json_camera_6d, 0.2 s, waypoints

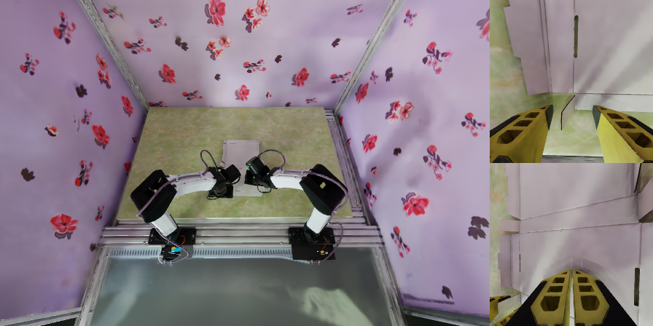R 20 78 1033, -37 7 93, 92 19 35, 0. L -111 150 991, -2 35 94, 100 3 1, 55. Camera 951, 1 -50 -87
{"right": {"position": [0.020, 0.078, 1.033], "rotation": [0.148, -0.980, 0.135, 0.916, 0.187, 0.355], "gripper": 0.000}, "left": {"position": [-0.111, 0.150, 0.991], "rotation": [0.026, -0.935, 0.354, 0.999, 0.031, 0.008], "gripper": 0.055}}

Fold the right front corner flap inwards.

{"right": {"position": [0.028, 0.079, 1.039], "rotation": [0.152, -0.980, 0.130, 0.930, 0.186, 0.318], "gripper": 0.000}, "left": {"position": [-0.111, 0.150, 0.991], "rotation": [0.026, -0.935, 0.354, 0.999, 0.031, 0.008], "gripper": 0.013}}
